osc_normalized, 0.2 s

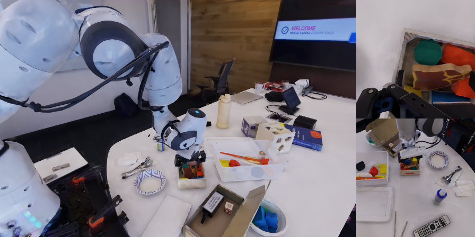R 582 -61 57, 7 19 -98, 89 -45 -2, 87. Camera 122 -526 670, 58 68 -46, 76 -65 -1

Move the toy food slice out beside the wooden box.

[0.002, 0.001, -0.007, 0.000, 0.000, 0.000, -1.00]
